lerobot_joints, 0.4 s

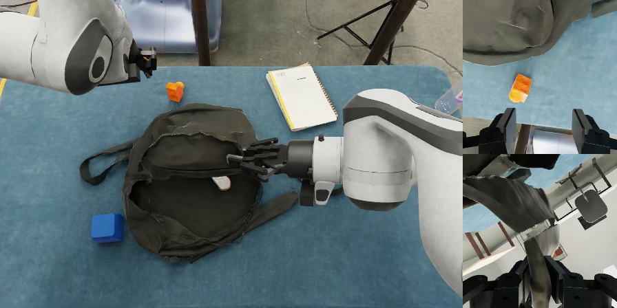R joints -3 2 5 -144 90 110 24, 464 -19 240, 15 95 -28, -80 28 52, 12. L joints 34 19 -41 -110 18 137 114, 670 209 248, 25 -1 -97, -10 99 -4, 45. Camera 210 -9 852, 39 0 -92, 0 -100 0
{"right_j1.pos": -2.8, "right_j2.pos": 1.9, "right_j3.pos": 5.3, "right_j4.pos": -143.5, "right_j5.pos": 89.8, "right_j6.pos": 110.0, "right_j7.pos": 24.4, "right_grip.pos": 14, "left_j1.pos": 34.2, "left_j2.pos": 18.8, "left_j3.pos": -40.6, "left_j4.pos": -109.6, "left_j5.pos": 17.7, "left_j6.pos": 137.5, "left_j7.pos": 114.0, "left_grip.pos": 53}

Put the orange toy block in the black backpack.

{"right_j1.pos": -2.8, "right_j2.pos": 1.8, "right_j3.pos": 5.3, "right_j4.pos": -143.5, "right_j5.pos": 89.7, "right_j6.pos": 110.0, "right_j7.pos": 24.4, "right_grip.pos": 0, "left_j1.pos": 27.0, "left_j2.pos": 36.7, "left_j3.pos": -31.2, "left_j4.pos": -108.7, "left_j5.pos": 37.3, "left_j6.pos": 169.1, "left_j7.pos": 121.8, "left_grip.pos": 53}
